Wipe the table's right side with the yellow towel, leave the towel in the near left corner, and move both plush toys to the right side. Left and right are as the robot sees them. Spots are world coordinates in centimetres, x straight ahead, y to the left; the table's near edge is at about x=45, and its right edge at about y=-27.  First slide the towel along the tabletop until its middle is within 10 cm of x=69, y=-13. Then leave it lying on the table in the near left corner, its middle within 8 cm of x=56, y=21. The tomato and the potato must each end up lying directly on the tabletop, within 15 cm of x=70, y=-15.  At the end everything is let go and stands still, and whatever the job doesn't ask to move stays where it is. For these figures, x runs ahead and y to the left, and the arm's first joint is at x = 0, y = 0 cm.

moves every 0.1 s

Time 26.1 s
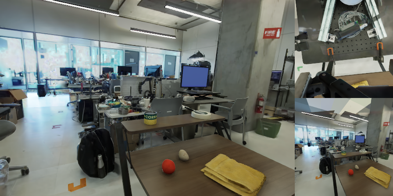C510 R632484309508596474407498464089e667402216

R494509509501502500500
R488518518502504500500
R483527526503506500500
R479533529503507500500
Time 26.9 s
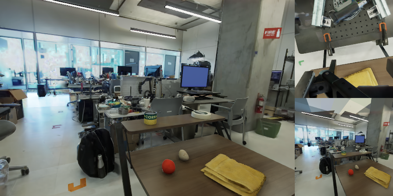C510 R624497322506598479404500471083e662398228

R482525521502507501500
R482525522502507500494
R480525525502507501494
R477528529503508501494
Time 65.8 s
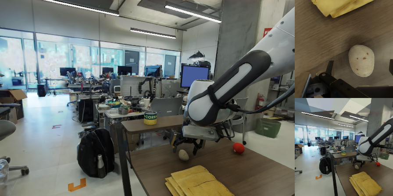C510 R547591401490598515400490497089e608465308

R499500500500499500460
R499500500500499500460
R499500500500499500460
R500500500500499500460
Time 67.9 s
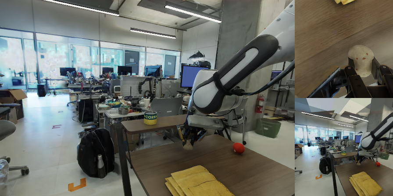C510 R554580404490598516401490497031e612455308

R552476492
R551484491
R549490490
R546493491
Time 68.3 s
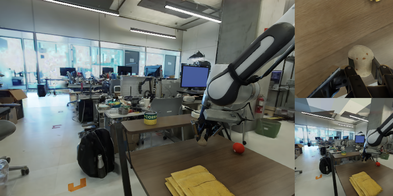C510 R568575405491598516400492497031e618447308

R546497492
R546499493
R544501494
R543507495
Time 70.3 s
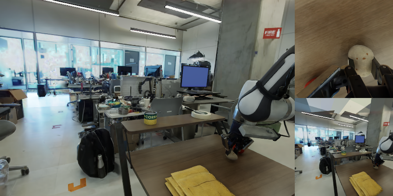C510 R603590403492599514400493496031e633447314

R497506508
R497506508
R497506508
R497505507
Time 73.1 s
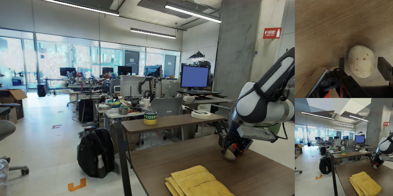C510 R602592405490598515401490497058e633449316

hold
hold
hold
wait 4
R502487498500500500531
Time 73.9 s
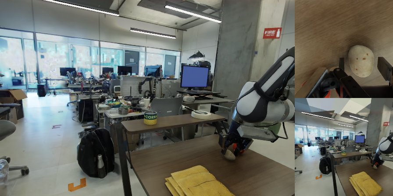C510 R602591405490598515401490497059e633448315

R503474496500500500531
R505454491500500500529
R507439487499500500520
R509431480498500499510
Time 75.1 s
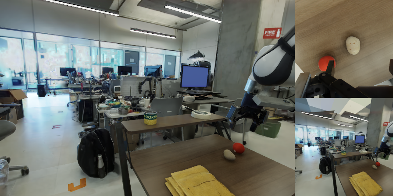C510 R605559396490598515401490497089e638423300

hold
R499498503
R498498503
R498498504
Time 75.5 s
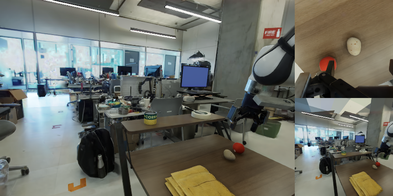C510 R606559396490599514400491497089e638423300

R498499503
R498499502
hold
hold
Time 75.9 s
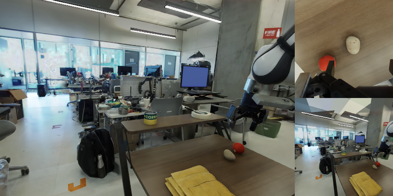C510 R605558397490598514400491497089e638423300

hold
hold
hold
hold
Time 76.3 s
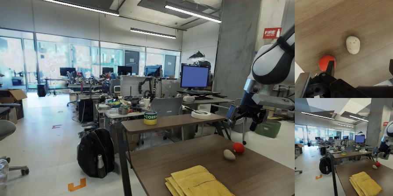C510 R605558397490598514400491497089e638423300

hold
hold
hold
hold
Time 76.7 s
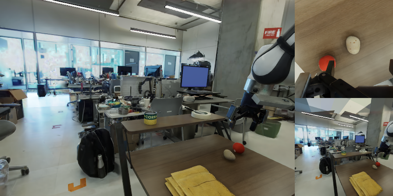C510 R605558397490598514400491497089e638423300

hold
hold
hold
hold
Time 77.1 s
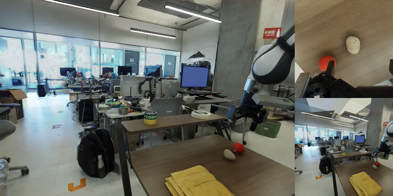C510 R605558397490598514400491497089e638423300

done
